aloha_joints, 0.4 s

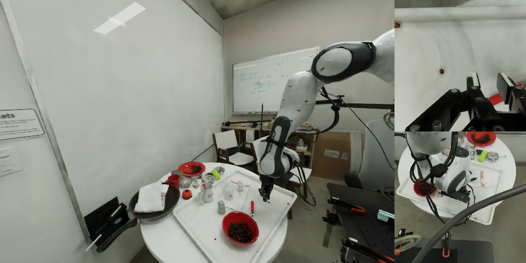R joints -14 43 -4 -130 15 171 -10, 448 -160 83, -3 1 -100, 34 94 -1, 25. Camera 403 562 654, 53 -81 -24, -84 -53 -7
[-0.236, 0.759, -0.062, -2.270, 0.253, 2.990, -0.173, 0.30]

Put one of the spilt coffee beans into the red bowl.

[-0.424, 0.854, -0.026, -2.192, 0.207, 3.039, -0.315, 0.30]
